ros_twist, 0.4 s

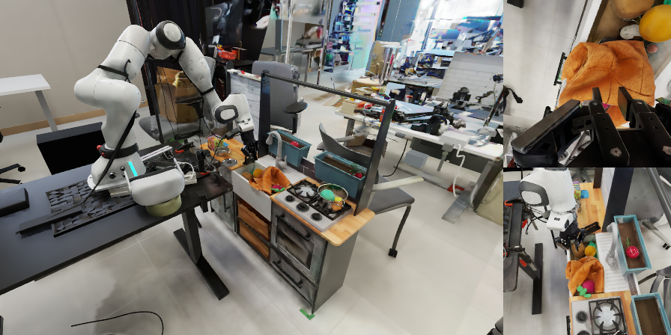R 574 -108 226, 9 -29 -95, 93 38 -3, 26. Camera -124 -1055 890, 50 69 -52, 81 -59 0

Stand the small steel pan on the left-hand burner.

twist: {linear: {x: -0.022, y: 0.141, z: -0.003}, angular: {x: 0.04, y: 0.02, z: 0.05}}
gripper: {position: 0.026}
